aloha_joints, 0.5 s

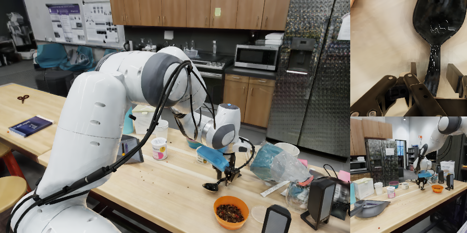R joints -5 28 -8 -116 7 145 10, 589 -139 20, 0 0 -100, 48 88 0, 46. Camera -152 -312 679, 80 42 -43, 45 -89 -3
[-0.095, 0.495, -0.138, -2.017, 0.127, 2.532, 0.177, 0.52]

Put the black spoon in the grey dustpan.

[-0.095, 0.495, -0.138, -2.017, 0.129, 2.532, 0.177, 0.00]
